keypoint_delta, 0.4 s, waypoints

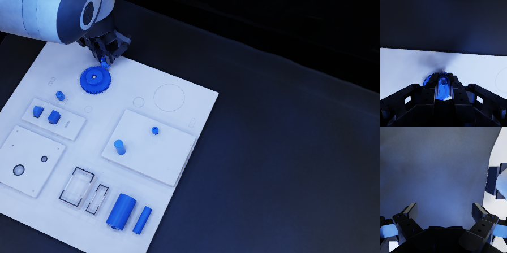R 269 489 39, -1 100 -3, -33 -3 -94, 85. L -168 724 463, -1 100 0, 94 1 -33, 15. Camera 787, 0 92 39, 100 0 0

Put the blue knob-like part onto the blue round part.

L500501504488499503516499494
